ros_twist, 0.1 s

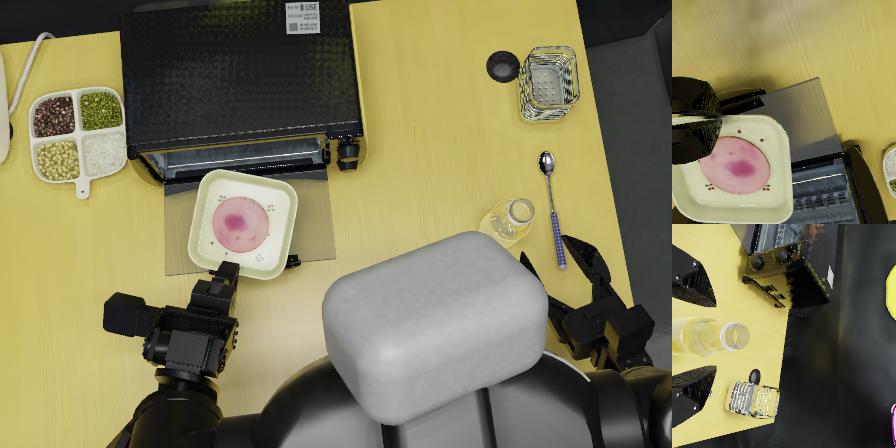R 215 -242 212, 88 23 -42, 26 -97 0, 59. L 246 209 117, 50 -15 -86, 81 -27 52, 3. Camera 82 71 1339, 18 -2 -98, -12 -99 0

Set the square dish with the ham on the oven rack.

right_twist: {linear: {x: 0.000, y: 0.000, z: 0.000}, angular: {x: 0.00, y: 0.00, z: 0.00}}
right_gripper: {position: 0.060}
left_twist: {linear: {x: 0.068, y: -0.001, z: 0.001}, angular: {x: -0.01, y: -0.05, z: 0.07}}
left_gripper: {position: 0.000}
